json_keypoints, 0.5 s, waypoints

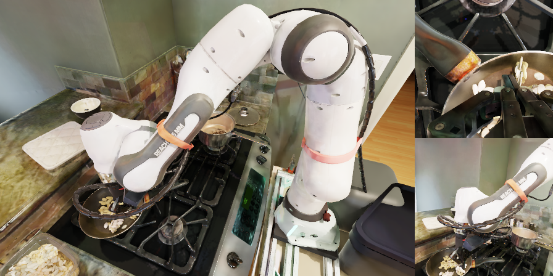R 512 240 94, -1 2 -100, -1 100 2, 3. Camera 156 477 699, 28 -70 -66, -93 -37 0
{"arm": {"points": [513.8, 237.1, 214.0, 512.3, 228.6, 93.7, 512.1, 251.5, 94.3]}}

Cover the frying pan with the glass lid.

{"arm": {"points": [519.6, 279.3, 214.3, 518.9, 261.1, 94.3, 518.9, 298.3, 94.4]}}
